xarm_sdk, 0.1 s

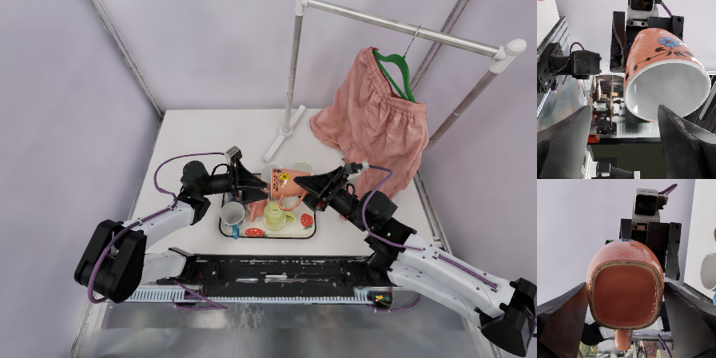R 187 -49 293, 67 74 3, 6 -2 -100, 71. L 195 51 251, 12 -99 2, 2 2 100, 60. Camera -112 16 856, 49 3 -87, 1 -100 -3
right.set_servo_cartesian([186.5, -49.4, 292.7, -88.5, -3.3, -42.5])
right.set_gripper_position(725)
left.set_servo_cartesian([195.1, 51.3, 250.8, 89.0, 1.3, 7.1])
left.set_gripper_position(618)

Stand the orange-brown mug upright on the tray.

right.set_gripper_position(304)
left.set_servo_cartesian([199.3, 36.2, 254.3, 88.3, -1.1, 8.2])
left.set_gripper_position(620)
